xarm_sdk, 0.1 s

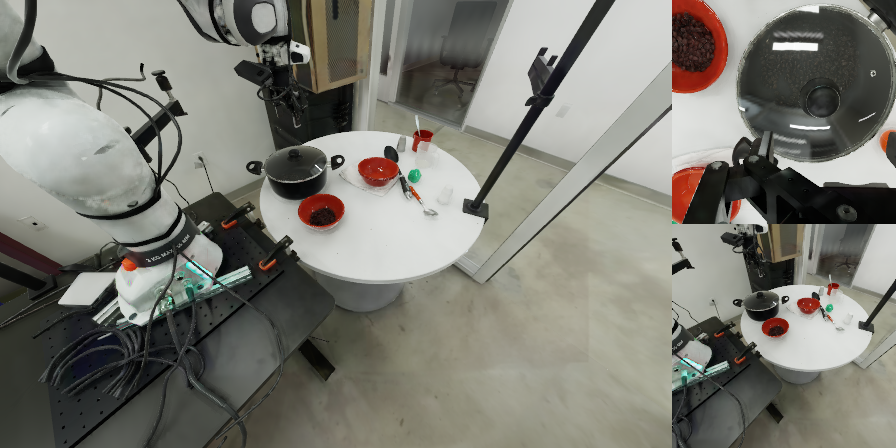R 463 154 277, 2 5 -100, 4 100 5, 88. Camera 53 -462 595, 46 47 -76, 69 -73 -3
arm.set_servo_cartesian([463.4, 154.1, 276.5, 177.0, 0.9, 177.4])
arm.set_gripper_position(850)

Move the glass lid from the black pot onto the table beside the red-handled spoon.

arm.set_servo_cartesian([472.6, 168.1, 251.0, 178.4, 0.8, 176.9])
